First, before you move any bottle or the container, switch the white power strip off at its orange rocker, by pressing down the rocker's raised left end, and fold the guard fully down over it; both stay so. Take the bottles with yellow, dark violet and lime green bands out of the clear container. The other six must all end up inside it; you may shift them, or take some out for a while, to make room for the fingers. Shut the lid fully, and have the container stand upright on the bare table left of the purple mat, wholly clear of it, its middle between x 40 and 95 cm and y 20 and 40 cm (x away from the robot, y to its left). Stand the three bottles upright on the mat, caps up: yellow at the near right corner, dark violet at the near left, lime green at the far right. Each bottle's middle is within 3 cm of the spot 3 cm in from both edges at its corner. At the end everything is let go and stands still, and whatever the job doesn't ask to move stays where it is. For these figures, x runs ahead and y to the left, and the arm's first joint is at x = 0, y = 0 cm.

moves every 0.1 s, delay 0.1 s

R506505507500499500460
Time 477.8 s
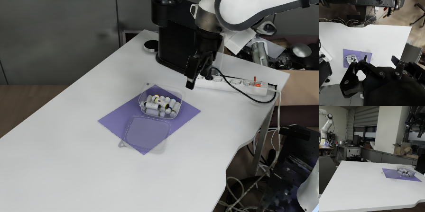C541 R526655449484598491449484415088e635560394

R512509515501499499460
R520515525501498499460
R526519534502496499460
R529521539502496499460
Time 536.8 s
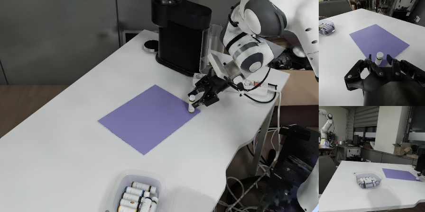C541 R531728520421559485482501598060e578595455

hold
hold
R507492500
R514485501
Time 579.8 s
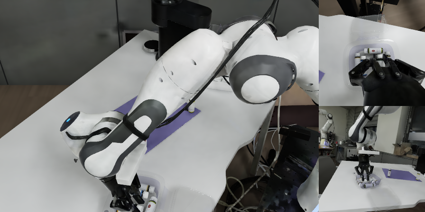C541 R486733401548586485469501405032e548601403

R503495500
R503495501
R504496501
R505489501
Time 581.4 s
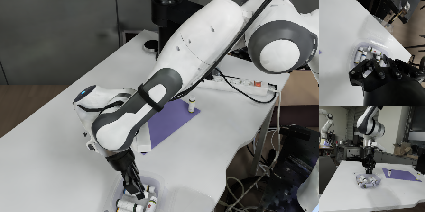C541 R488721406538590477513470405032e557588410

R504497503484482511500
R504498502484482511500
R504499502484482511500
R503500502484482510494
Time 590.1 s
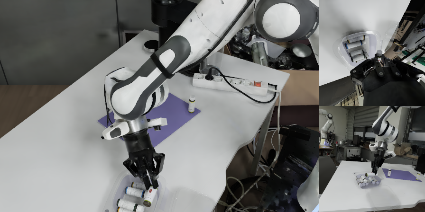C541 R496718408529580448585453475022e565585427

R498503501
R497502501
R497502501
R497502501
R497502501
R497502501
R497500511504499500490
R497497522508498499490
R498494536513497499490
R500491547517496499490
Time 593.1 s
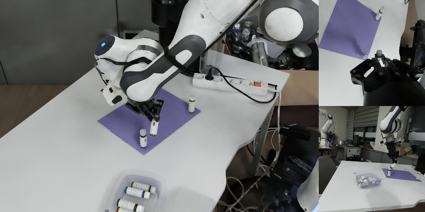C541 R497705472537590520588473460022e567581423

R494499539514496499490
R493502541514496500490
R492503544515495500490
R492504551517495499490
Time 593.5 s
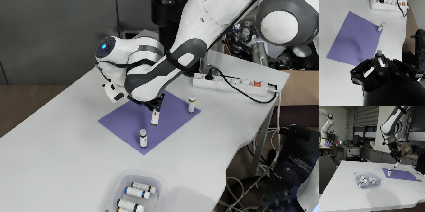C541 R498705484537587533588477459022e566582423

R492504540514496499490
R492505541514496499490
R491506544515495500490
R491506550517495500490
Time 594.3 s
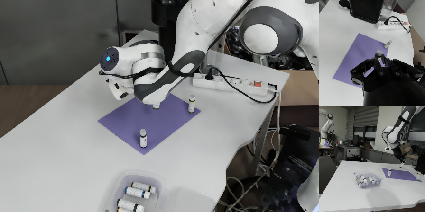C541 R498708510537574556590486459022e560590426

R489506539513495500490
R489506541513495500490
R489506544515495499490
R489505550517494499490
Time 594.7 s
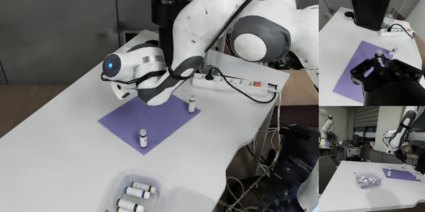C541 R499709520536568563591489459022e557594428

R489505540514495499490
R488506541514495499490
R488506544515494499490
R487505549516493499490
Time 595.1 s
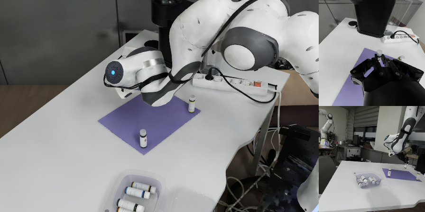C541 R499711533536559573592493460022e553601430

R488505539513494499490
R488506540513494499490
R487507543515494499490
R486507546515494499490
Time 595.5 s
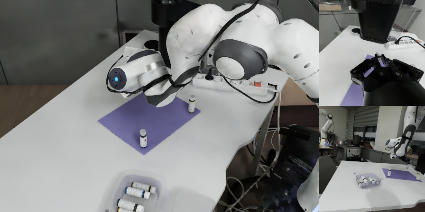C541 R499713544535550580592497462022e550609432

R486507536512494500490
R486514526509494500490
R486518518507495500490
R487519514506495500490
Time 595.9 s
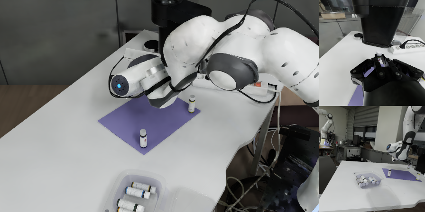C541 R499717551534544583593499463022e548616434

R488515512505496500490
R489513510504496500490
R489510509503496500490
R490509508503496500490
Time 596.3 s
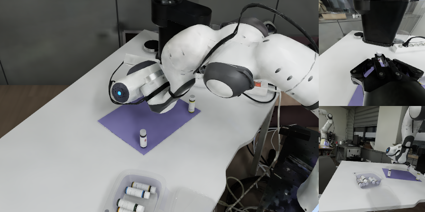C541 R498721551533542584593499464022e547621434

R491509507502496500490
R491507507502496500490
R491508507502496500490
R491508506502497500490
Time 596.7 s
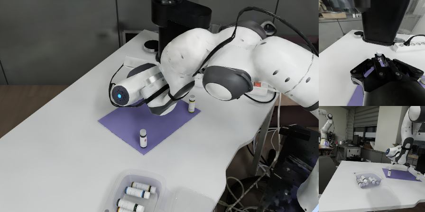C541 R498724552533542584593499464022e547623435

R491507506502497501490
R491506506502497501490
R492503505502497500490
R492502505502497500490
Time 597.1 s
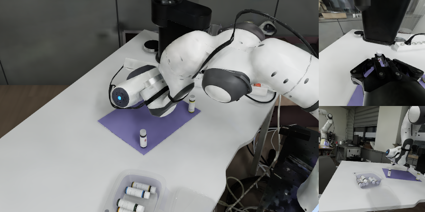C541 R498725552533542585593499464022e547625435

R492501505502497500490
R493500505502497500490
R494500505501497500490
R496501504
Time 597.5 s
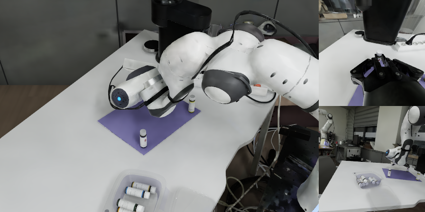C541 R496726553532541586594500466022e546626435

R497500503
R499500501
hold
hold
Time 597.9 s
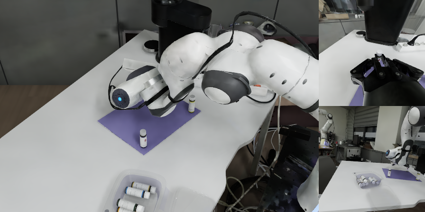C541 R496726554531541586594500467022e546626436

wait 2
R501501499
R501502499
R501504499
R500505499
R500504500500500500539
R500502500501500500539
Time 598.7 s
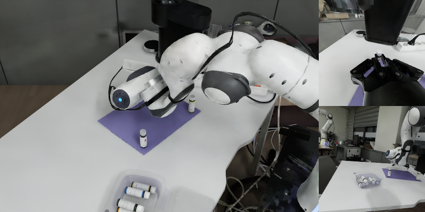C541 R496727553530541586594500467026e546627436

R499502500501500500539
R499502500500500500530
R499501500500500500521
R499501500500500500512
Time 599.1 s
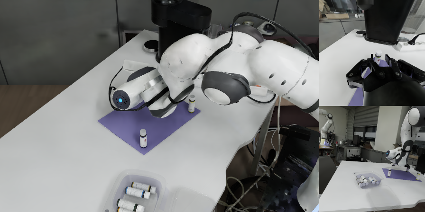C541 R496727553530541586594500467058e546627436

hold
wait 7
R498494491
R495488483
R491478471
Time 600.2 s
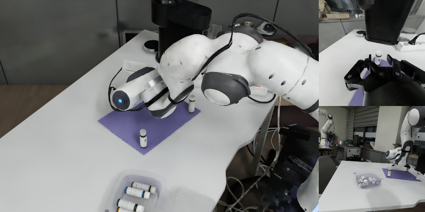C541 R495727553530541586595500467061e546626434

R490467461
R498456453
R507450447498502500500
R516461442497502500500
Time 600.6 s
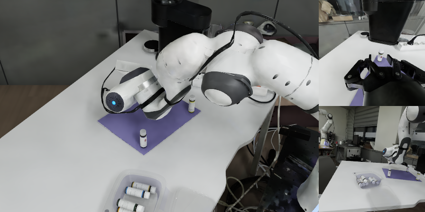C541 R488719544527540588595501470061e545620429

R522474440496502499500
R525485439496502499500
R524492450497502499500
R522494450498502499500
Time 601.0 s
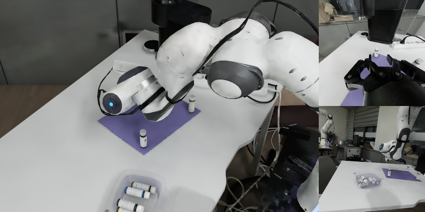C541 R489714528527542587595501470061e546609420

R520493449
R519492445498501499500
R517491452
R517490451
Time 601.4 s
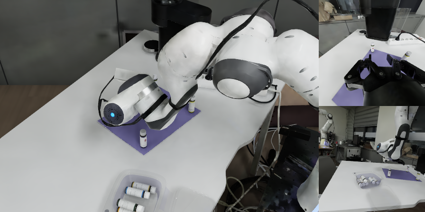C541 R491714516526543586596501470061e547604414

R517490449
R517491445498501499500
R516491453
R517491451
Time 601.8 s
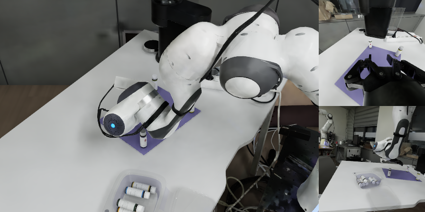C541 R491714504525543587596501471061e549600409

R518491450497501499500
R519491445497501499500
R518491453497502499500
R519490451498502500500
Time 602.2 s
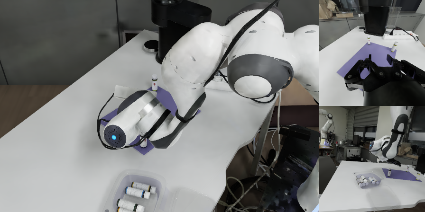C541 R492714493524544586596501473061e550597405

R519491450
R519491446498502499500
R518491454
R518491453
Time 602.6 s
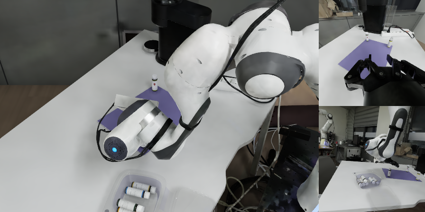C541 R493715480524545586596501473061e552594401

R518491452498501499500
R519492447
R518491455
R518491454498501499500
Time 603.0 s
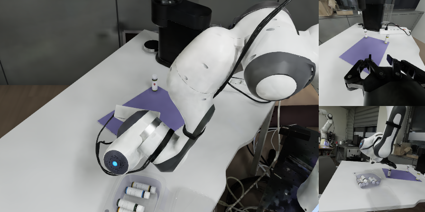C541 R494715468523546586596501473061e554592396

R518491453
R519492449
R518491457
R517491456499501499479
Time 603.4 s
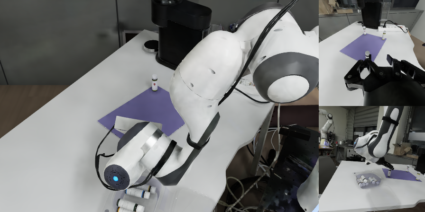C541 R495716455523548585597501474061e555591393

R518492454499501499479
R518492450498501499483
R518491458499501499492
R517491457
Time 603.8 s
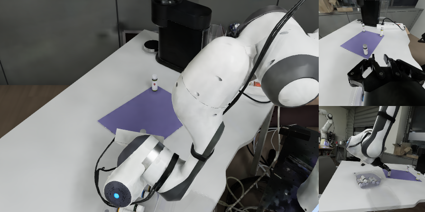C541 R496717443522549584597501475040e556590389

R518492456499501499500
R518493452
R516492460
R515492459500501499500
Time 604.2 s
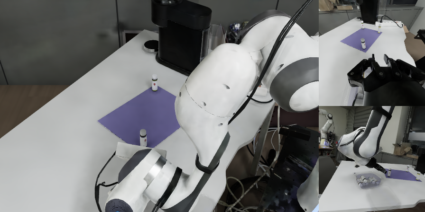C541 R498718429521550584597501475040e557590384

R514492457499501499500
R514493452
R512492460
R512493459500500499500
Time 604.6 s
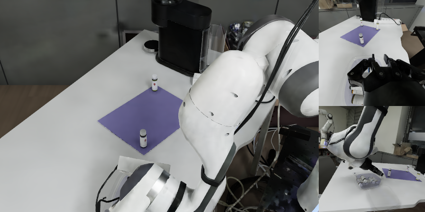C541 R500719418520552583597501476040e558590381

R512495457
R513497453
R511496461
R511498460501501499500
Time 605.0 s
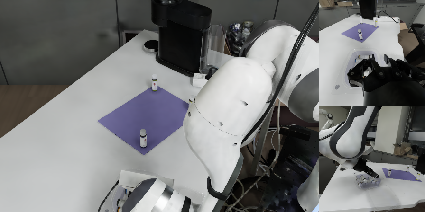C541 R501719406519553583597501477040e559591377

R510500458
R511501454500501498500
R510499461
R510499460
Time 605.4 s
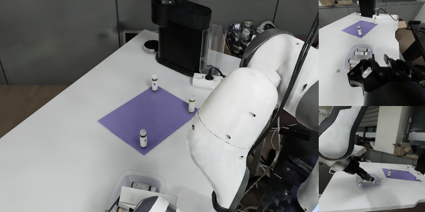C541 R502721394518554582597501478040e559592373

R510499462
R510499462501501498500
R509499466
R509498471
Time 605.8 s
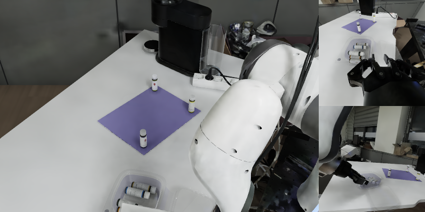C541 R503722384517555582598501478040e559595370

R509497476
R509497480
R509496483
R509496485
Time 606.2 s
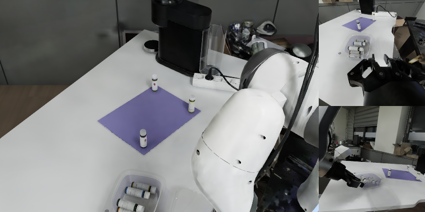C541 R503723378517555582598501479040e559597367

R509496486501501499500
R509495486
R510495486
R510495488
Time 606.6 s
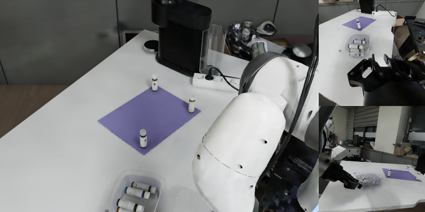C541 R503723375516556581598502479040e559598366

R510494491502502498500
R509494494502502498500
R509494496502502498500
R509494496501502498500
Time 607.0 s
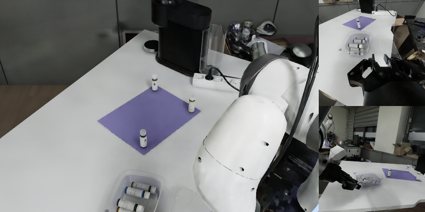C541 R503723374516555582598502479040e559598366

R509494496501502498500
R507495496
R505496497
R503497499
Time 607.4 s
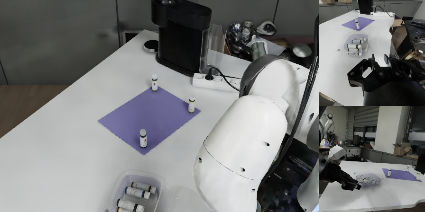C541 R505722373519554582597501477040e559598365

R501498500
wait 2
R500509502
R501519504
R501534506
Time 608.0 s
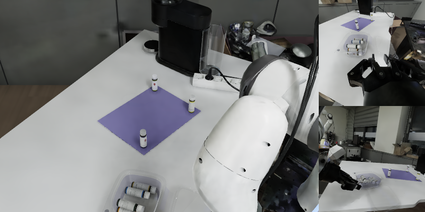C541 R506723373519554582597500477040e558600365

R501547507
R498542506
R496539510499500500500
R493534514
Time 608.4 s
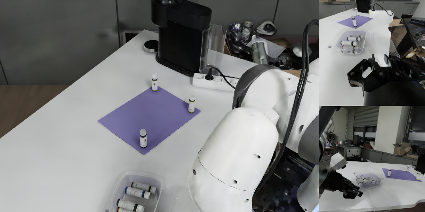C541 R509732375521553582597499475040e556604365

R493526519
R494520522
R495513524499497502500
R497509525499497502500
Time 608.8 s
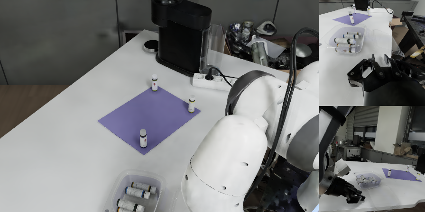C541 R509738380523553581596498473040e554607366

R498506523499496502500
R499504521499496502500
R502494515501496502500
R505485510502496502500
